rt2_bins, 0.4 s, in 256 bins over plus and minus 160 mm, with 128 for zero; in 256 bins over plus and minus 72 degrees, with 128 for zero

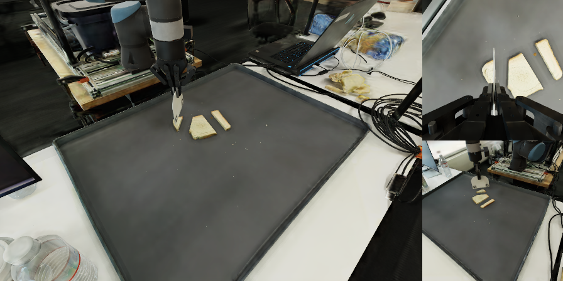R 439 -82 134, 0 1 -100, 74 67 1, 3. Camera 908 -357 468, -52 46 -72, 66 75 1

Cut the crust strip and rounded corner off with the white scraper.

0 128 122 127 120 136 131 255
